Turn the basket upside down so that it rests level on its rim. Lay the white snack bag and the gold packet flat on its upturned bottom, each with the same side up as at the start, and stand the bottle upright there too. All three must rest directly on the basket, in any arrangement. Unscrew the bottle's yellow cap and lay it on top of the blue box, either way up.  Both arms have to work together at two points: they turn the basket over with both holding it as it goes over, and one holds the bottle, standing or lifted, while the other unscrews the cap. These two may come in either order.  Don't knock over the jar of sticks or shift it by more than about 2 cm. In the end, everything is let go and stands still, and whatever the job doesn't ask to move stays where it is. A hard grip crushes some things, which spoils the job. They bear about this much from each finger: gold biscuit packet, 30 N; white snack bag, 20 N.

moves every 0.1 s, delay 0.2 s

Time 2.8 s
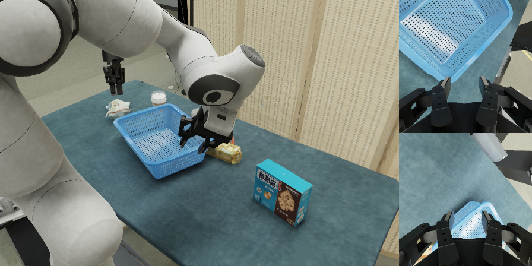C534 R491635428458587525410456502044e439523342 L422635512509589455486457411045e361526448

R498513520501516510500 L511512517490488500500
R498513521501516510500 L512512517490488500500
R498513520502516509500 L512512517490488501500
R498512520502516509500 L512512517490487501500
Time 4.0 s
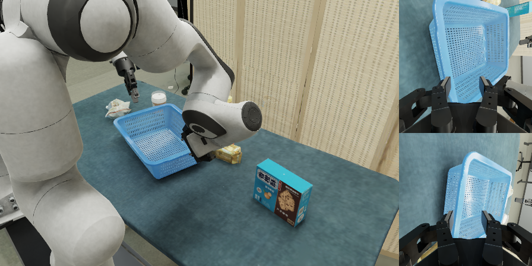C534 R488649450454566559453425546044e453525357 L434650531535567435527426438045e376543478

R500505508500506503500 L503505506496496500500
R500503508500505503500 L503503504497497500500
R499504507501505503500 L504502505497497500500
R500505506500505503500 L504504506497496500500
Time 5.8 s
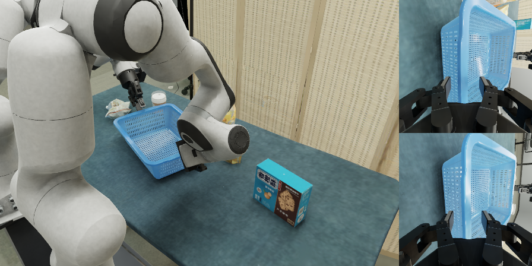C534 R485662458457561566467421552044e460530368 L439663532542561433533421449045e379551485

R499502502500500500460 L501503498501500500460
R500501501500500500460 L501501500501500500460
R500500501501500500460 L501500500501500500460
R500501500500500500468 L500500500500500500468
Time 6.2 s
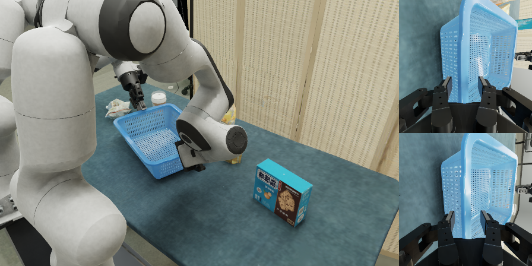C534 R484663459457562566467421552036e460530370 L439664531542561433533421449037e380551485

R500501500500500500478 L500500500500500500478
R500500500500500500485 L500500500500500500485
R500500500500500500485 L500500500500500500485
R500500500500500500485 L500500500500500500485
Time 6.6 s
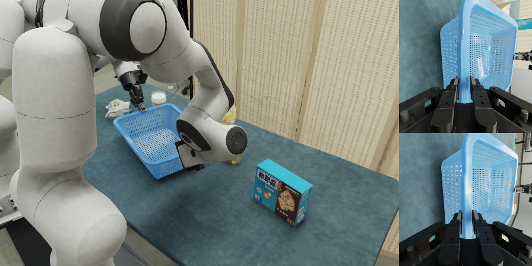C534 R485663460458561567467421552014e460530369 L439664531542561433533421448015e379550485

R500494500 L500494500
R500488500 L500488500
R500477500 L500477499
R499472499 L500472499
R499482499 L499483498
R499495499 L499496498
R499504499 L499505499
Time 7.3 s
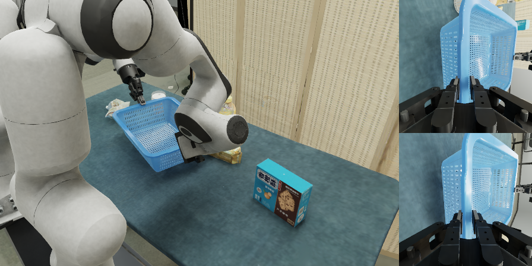C534 R485655460458561567467421552014e456528365 L440655531542562433533421448015e378547482

hold
R501498501 L501498501
hold
hold
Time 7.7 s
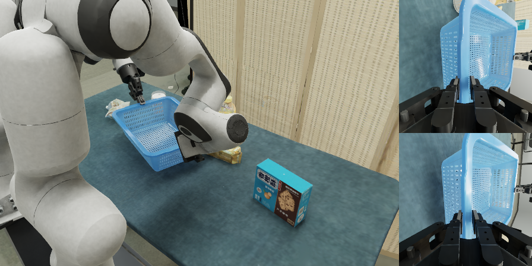C534 R485655460458561567467421552014e456528364 L440655531542561433533421448015e378547482

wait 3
R500480500502500497490 L500481499502500497490
R500461500503500495490 L500462500504500494490
R499458499507500489490 L499458499506500489490
R498472499510500486490 L498472499508500485490
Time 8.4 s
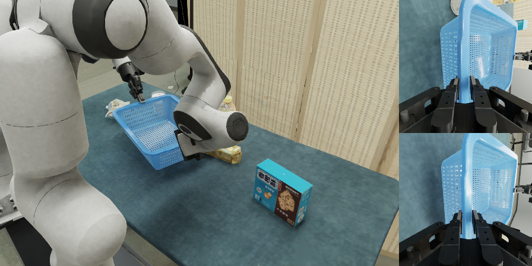C534 R485650460459561568465421550014e453527361 L440650531544562434531421447015e376545480

R499488498512500485490 L498488497508500483490
R501487498513500486490 L499486497507500482490
R501483499513500486490 L499481497506500482490
R500484498514499486490 L498484497506501482490
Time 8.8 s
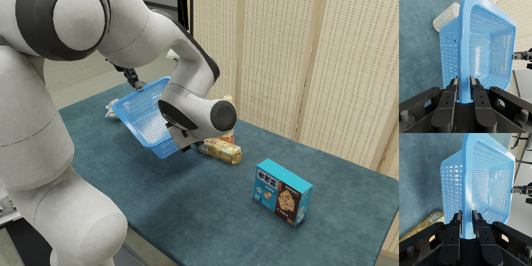C534 R484638459470557576449422537014e443524350 L440638531557557441513423438015e370538473

R499488497514498487490 L497489496505502482490
R501489497515497488490 L498490495505502482490
R501490497515496488490 L497490494505503482490
R501491496515496488490 L497491494505503482490
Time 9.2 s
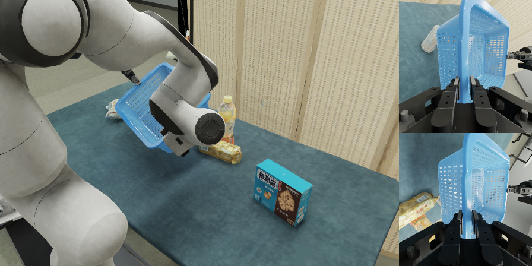C534 R484631458477544587431429518014e439523344 L439631530571544444488430430014e366535471

R500493496514495489490 L496493494504504483490
R500494496515494489490 L497496495504505483490
R500497496514493489490 L497498495504506483490
R501499495514493489490 L497499495504506483490
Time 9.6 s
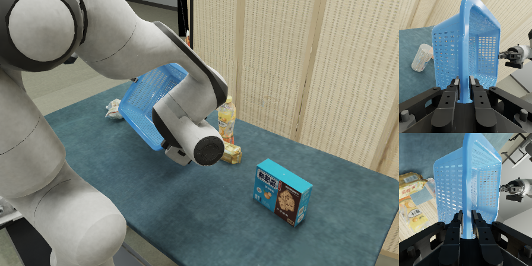C534 R484628457477530592421439500013e440523343 L437628527577530443470439427013e364536472

R500499496513492489490 L497500495505506484490
R499500495513491489490 L497500496505506484490
R500502496513490489490 L497500496505507485490
R500502496513490489490 L497501495505508485490
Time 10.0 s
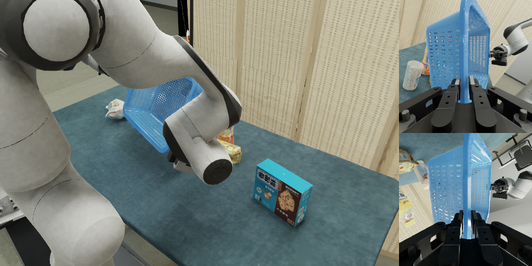C534 R483627454470516594413455479012e446524347 L436627524577515438449455426012e364539478

R500502496512489489490 L497501495506509485490
R499501495511489489490 L497500495507509486490
R500501495510489488490 L497500495507509487490
R500501495510489488490 L496500495507509487490
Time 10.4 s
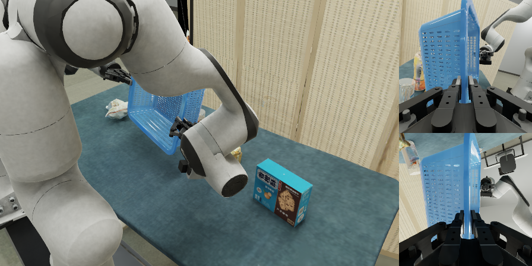C534 R483627452457504590412475459010e455525354 L434627521571505430432476430010e364544484

R500501496510489488491 L496500495507509487491
R500502496510489488491 L496500496508509487491
R501502496509489487492 L496499496509509488492
R501501495508489487492 L496499495509509488492
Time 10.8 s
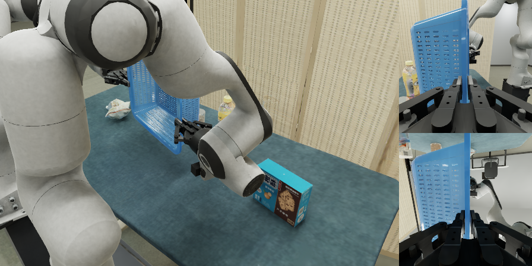C534 R482626450443500582418498443008e462528359 L432627519561500421421498439008e365548488

R500501494508489486493 L496499495510509489492
R498502493508489486493 L496500496510509489492
R497502494508489486493 L496499496511508489492
R498501494507489486493 L495500496511508490493
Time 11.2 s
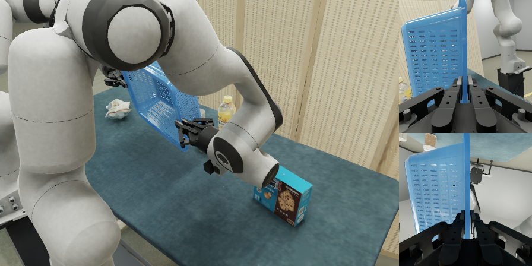C534 R482626448431503572430522432007e465530362 L431627516550503414415522452008e366550489

R498501494507489485493 L494500495513508490493
R498501494507489484493 L496499496514507490493
R499504494506491484493 L496503496514507491493
R498507494505491484493 L496508496514507491492
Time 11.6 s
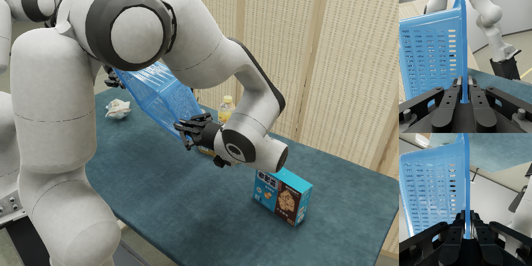C534 R481626446422511562448543426007e465530362 L429626513541511409416543468008e367548488

R497514494506491483492 L496514496515506491491
R498518494506492483492 L496516496515505491491
R498523494506493483491 L496521496515504491491
R497525494506493482491 L496525497515504491491
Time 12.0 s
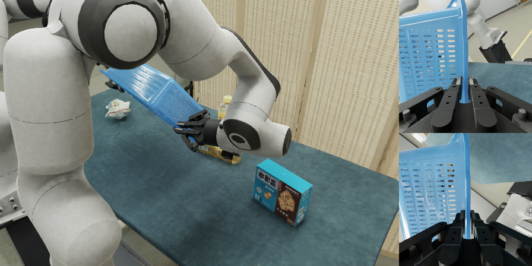C534 R481630445420527553472562427008e463529361 L427630511534527410422562489009e367544483

R497531494506494482491 L497529498516504491490
R498532496506495482491 L497531498517503491490
R499536496507496482490 L497534497516503490490
R498537497507497482490 L497536498516502490490
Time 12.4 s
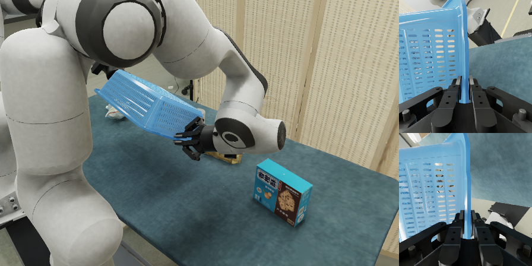C534 R481640443424540550492572431009e462528362 L426640509534540415431572507010e366541480

R498523498504499490490 L498522500509501494490e464501510
R499523500505499490490 L499523502511500491490e440508518
R501529502508498486490 L499532502513500489490
R500528499506499489490 L500530501511500492490e440520521
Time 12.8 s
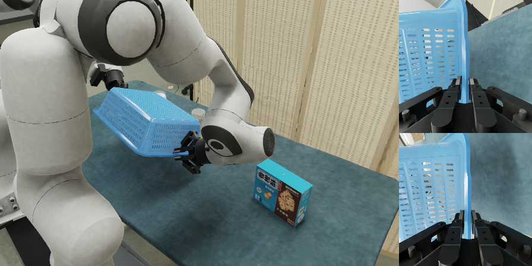C534 R480652442431551552510577437010e461529363 L425651508536550421441577522011e357541481

R500528499506500489490 L501529501512500489490e431531522
R502529501509500485490 L502530503513499488490
R499525499506501489490 L500524502509499492490
R498526498505500492490 L499523501507499493490e461533511
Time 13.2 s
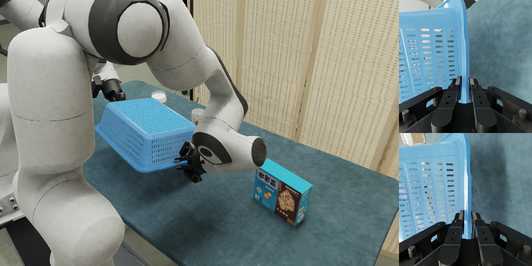C534 R480662442440556556525580446010e463530366 L425663508543556429452581535011e335549488

R503522502507500491490 L503519504508500492490e462535509
R501524501506500492490 L502519503507499493490
R498521499502500496490 L499518501502498497490
R501515501 L501511503e489519505
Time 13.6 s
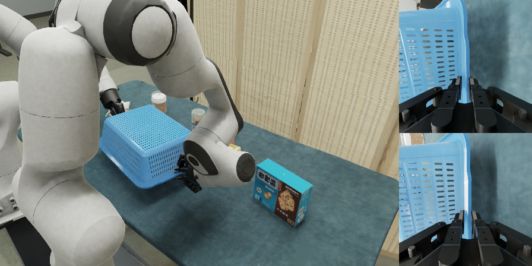C534 R480672442447559562536581453010e465532370 L425673508550558436462581544011e319562493

R502514501 L503510504e488523506
R501514501 L502511503
R500509501 L500506503
R500506501 L501503504e490515501
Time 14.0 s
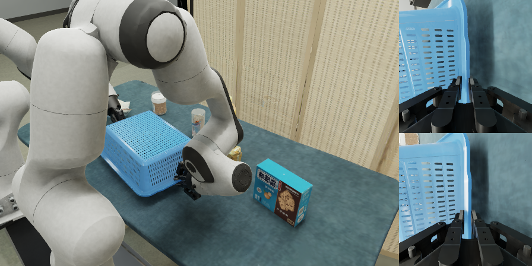C534 R480679441449559562537581454010e468535374 L425679508550559437463581545011e313570495

R501507501 L502503504e487520501
R501509500 L501506503
R500510500 L500506503
R500508500 L501504504e491517500
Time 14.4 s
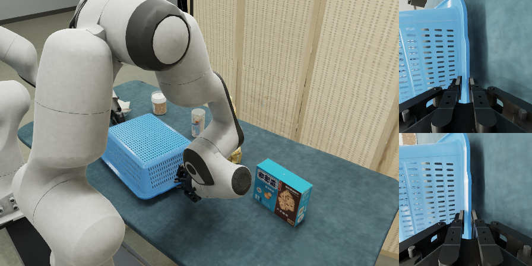C534 R480681441449559562537581454010e470537376 L425682508551559437463581545011e310577496

R501505501 L502502504e491516500
R501503501 L501500503
L500498503
L501497503
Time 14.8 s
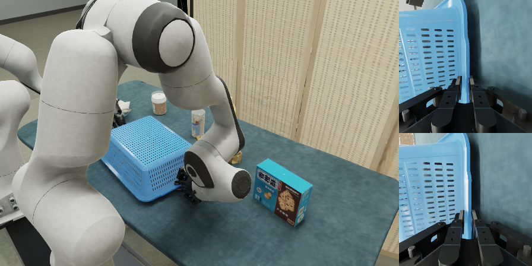C534 R480683441449559562537581454010e472538377 L425684508551559437463581545011e307582496

R500502499 L501499503
R500502499
R500502499
L501500502
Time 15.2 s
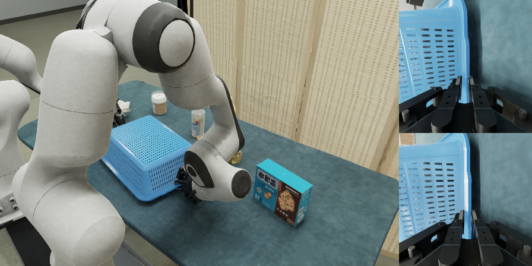C534 R480683442449559562537581454010e472538377 L425684508551559437462581545011e307582496

hold
hold
hold
R501500498500500500514 L499499502500500500514
R502499497500500500513 L498499503500500500513
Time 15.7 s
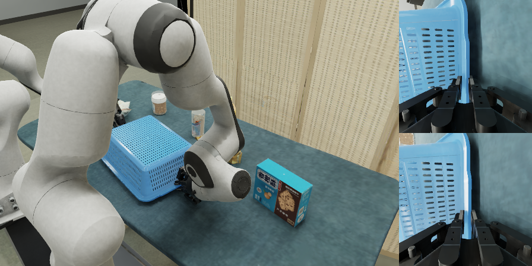C534 R480684442449559562537581454010e472538377 L425684508551559437462581545011e307583496

R504499494500500500513 L495498506501500500513e488515496
R506496494501501501505 L493498504e485519495
R509494491 L490497506
R510491489 L488496509
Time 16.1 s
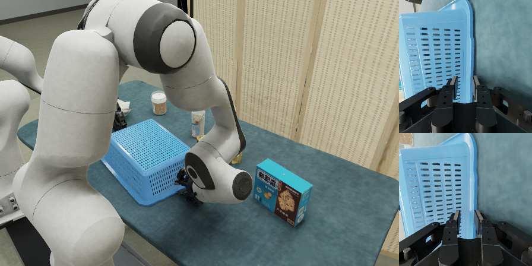C534 R482684439449560562538580454023e472538376 L424683511552559438462581545024e305584495

R507484493 L492486505
R501479499 L497480499e491503493
R500466502 L497468497e486499489
R502457502498501501500 L495459500500499501500
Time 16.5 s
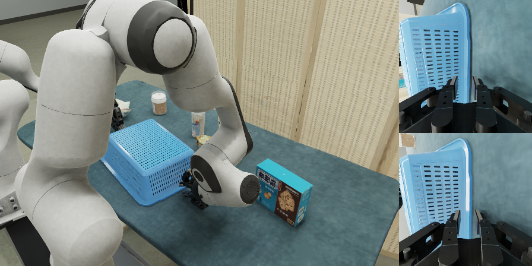C534 R485680436450559563538581454023e471536372 L421679515552559438462581545024e301586493

R509463506495505502538 L494460505501496505540
R512475512492508502538 L495467507502493508540
R515494519489511502535 L496479510503490510540
R518497523488512503526 L495486512503488511540
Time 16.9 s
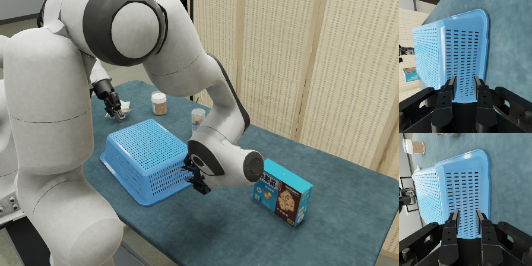C534 R488666437452562562535579449031e462529363 L419664518552562442456578544032e297581488

R519498525488513503517 L492493515504488512539
R520499524487513502508 L493497519504488512530
R520499523487513502500 L493501522504488513521
R519497524487513503500 L493503522504488513512
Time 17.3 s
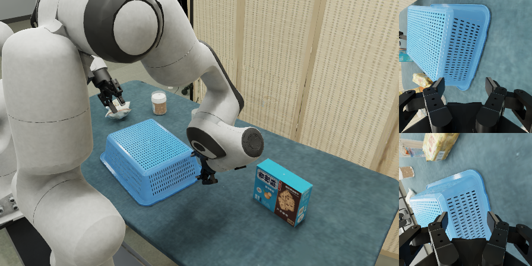C534 R496665445461571558521569430061e460529365 L417658526551573455436568537068e300568483

R519498523488513503500 L494503523504488513500
R520499523487513502500 L493504523504488512500
R518499524487513502500 L492504523504488513500
R519498524487513502500 L492504523504488513500
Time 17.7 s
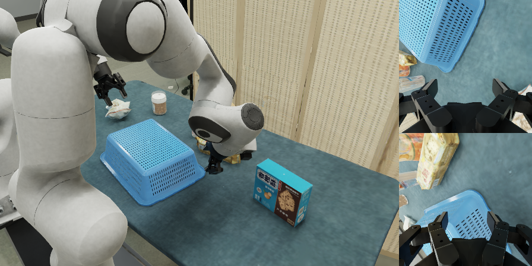C534 R505665455471582550502552415061e461531371 L414657539544585471417551523085e308557481

R520498523487513503500 L493504523504488513500
R520498522487513503500 L493504524503487513500
R519498523487513503500 L492505524503487513500
R519498523487513502500 L492504525504488513500
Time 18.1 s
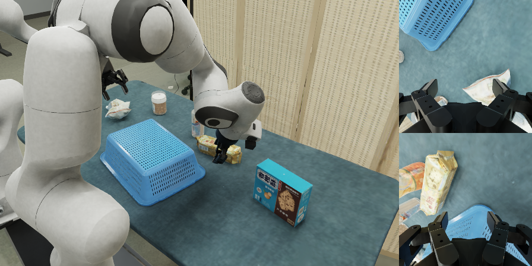C534 R513665463477589540486537408061e463534376 L411657549534592482407536509085e317549480

R520498522487513502500 L492504524504488513500
R520498522487513502500 L491505523504488513500
R519498522487513503500 L492509521503488513500
R517498520488512502500 L493512517502490512500
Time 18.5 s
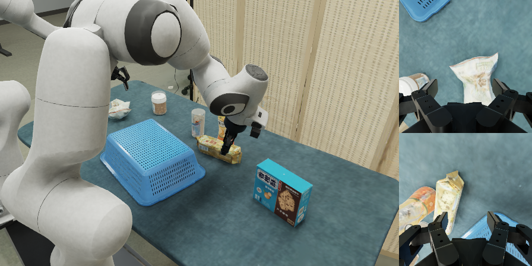C534 R521664471481595527468520407061e465539384 L408658560519598493402519491085e328545481

R511498515492508502500 L495510511502494508500
R506501510494505501500 L496511507502496506500e513501505
R504503508495505501500 L495513505501496505500
R504504509496505501500 L497514505501497504500
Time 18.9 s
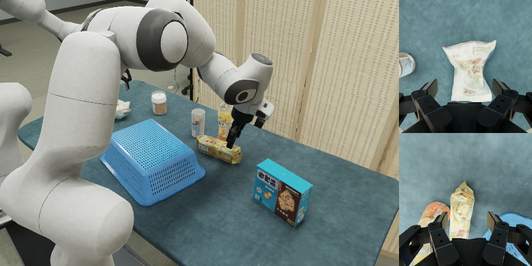C534 R527665478482597516455506411061e467546392 L406661567507600498403506478085e336545484

R503503509497504501500 L498510504501498503500
R502500505497503501500 L497508503500498503500
R500501504 L498508501
R498503504 L499509499
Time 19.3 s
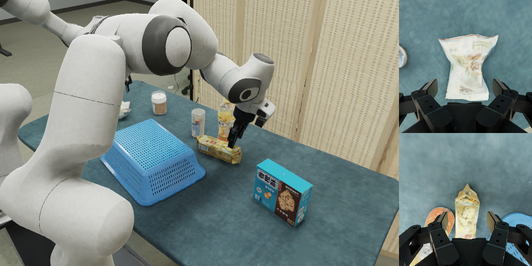C534 R529667480482598512450501414061e469550396 L405665569502600500404502472085e339546486

R498505503 L498510499500500502500
R499505504499502500500 L498510499
R498501504 L500506499
R498499504 L499503499
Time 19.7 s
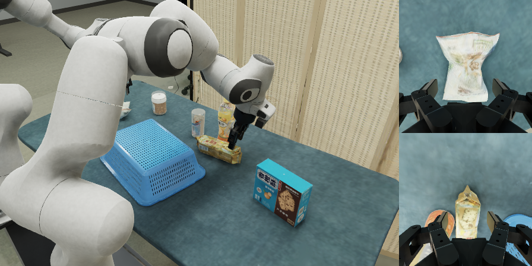C534 R530669481482598510449500414061e469551397 L404668570501600500404501471085e340547488

R499497502 L498501499
R499497502 L498502498
R498498502 L498502497
R498498502 L499501498
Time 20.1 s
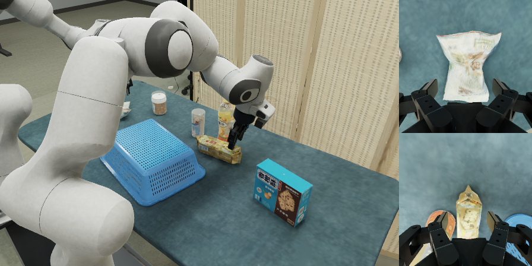C534 R530669481482598510449500414061e469552397 L405668570501600500404501471085e340548488

R499498501 L499501500
R500499500
hold
hold
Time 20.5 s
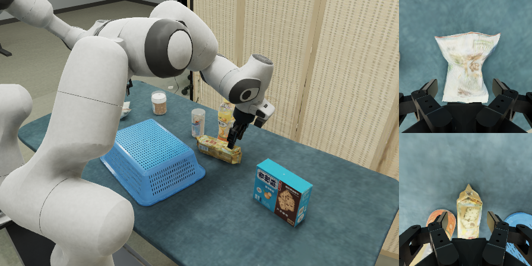C534 R529669481482598510448499415061e469552397 L404669569500600500404500471085e340548488

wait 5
R497504500500501500500 L500504499
R495508500500503500500 L500507497500501500500
R494515502 L501516497
R495519503501502500500 L501523498501502499500
R496521503 L501528500
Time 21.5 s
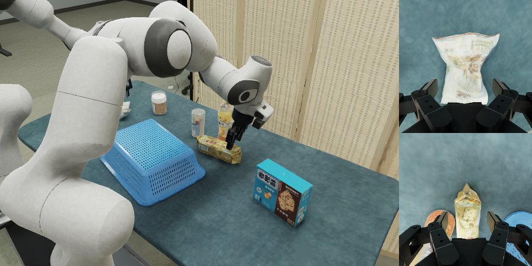C534 R528671481482598510446499416061e469552398 L404671569499600499404499472085e340549489

R496520502 L501529500
R497516503 L501521501
R498514503 L502515502
R499511502 L501509502
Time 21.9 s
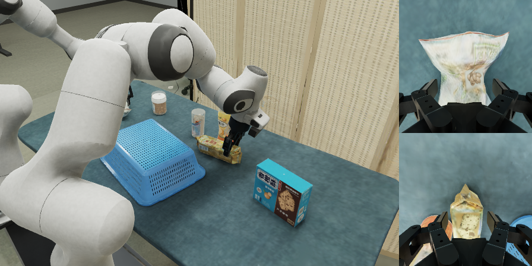C534 R526679482482598511445499417061e469555400 L404682568500600500403500474085e340553493

R499509502 L500509501
R500505502500500500478 L501505500
R501502502500500500478 L501502500
R501501501500500500481 L501500501500499500494
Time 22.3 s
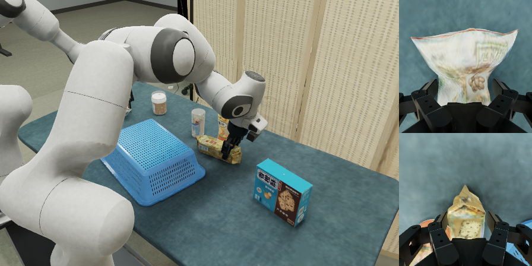C534 R525683483482598511445499417060e470557402 L404686568500600500403500474085e341556495

R500501500500500500491 L500500501500499500494
hold
hold
R500491500 L500491499
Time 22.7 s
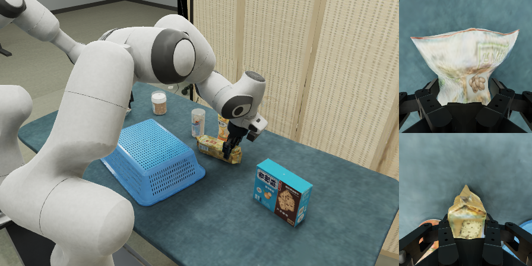C534 R525683483482598511445499417039e470557402 L404686569500600500404500473078e341556496

R500480500 L500481499
R500460500 L500460499
R499447499 L499446499
R499466498 L499464498e504479481
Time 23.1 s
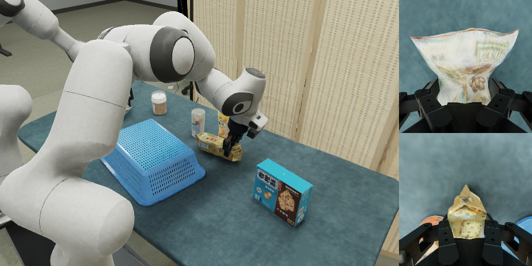C534 R526678483482598511445499417039e469555400 L405681569500600500404500473078e341554494

R499491498 L499490497e505492493
R500509498 L501508497
R501504501 L501503501
R499495502 L499496503
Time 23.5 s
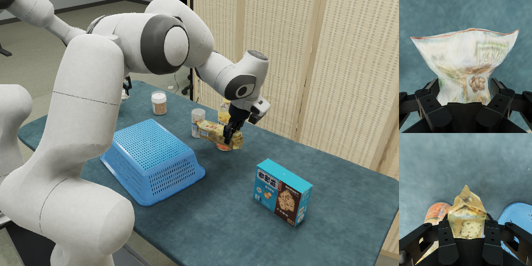C534 R525667483482598510445499417039e467549396 L404670568500600500404500473078e342547488

R499496501 L500496501
hold
hold
hold
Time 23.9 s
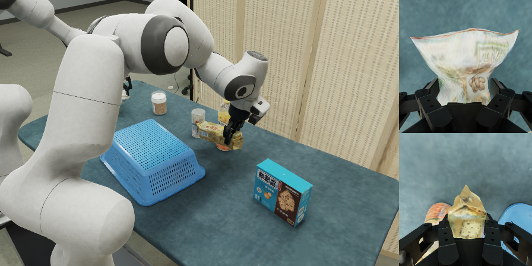C534 R525667483482598511445499417039e467550396 L404670569500600500404500473078e341547488

hold
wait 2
R500492500 L500492500
R500484500 L500484500
R498468499500498500500 L501473495500502501500
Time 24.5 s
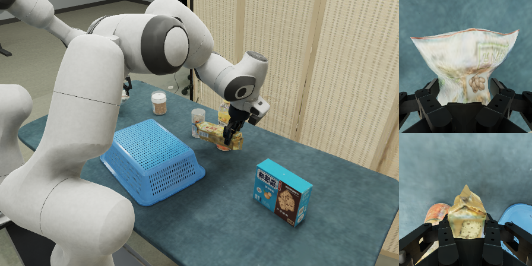C534 R525667483482598511445499417039e467549396 L404670569500600500404500473078e341547487

R497459497500496500500 L503468489500504501500
R494462496499492500500 L508475478500508500500
R491471495499488500500 L510484470499511500500
R494485497499491500500 L508495476499508500500
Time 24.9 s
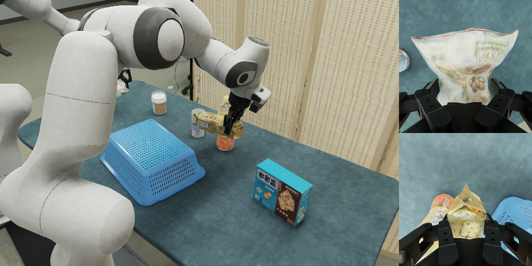C534 R524653483482598511449500414039e465545392 L406659566500600501402500478078e342542482

R492487496500492500500 L509496478500509500500
R490486494499488500500 L510496475500512499500
R489485494499489500500 L510497471500510500500
R487490494500489500500 L510496471501510500500e513485476
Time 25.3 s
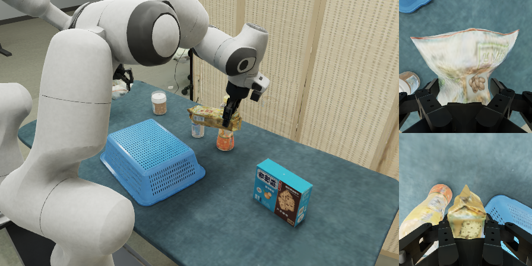C534 R520645481480598507465500406039e463541388 L411656553500600499400500496078e344536474

R484496492500487500500 L512496471500512500500e514486476
R482498491499489500500 L511497471500511500500
R481497491499489499500 L511497472501511500500
R480498490500487500500 L512497471500512499500
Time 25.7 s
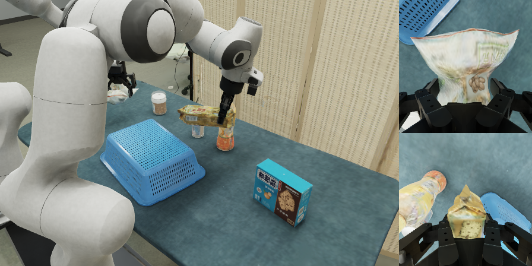C534 R515642479479598504480500402039e461539386 L416654542500600499401500510078e348531466

R480500490500488500500 L510497471500511500500
R481500491500489499500 L511496472500511500500
R481500491500488499500 L511496475501511499500
R487500494500493500500 L507498482500507499500e502496487
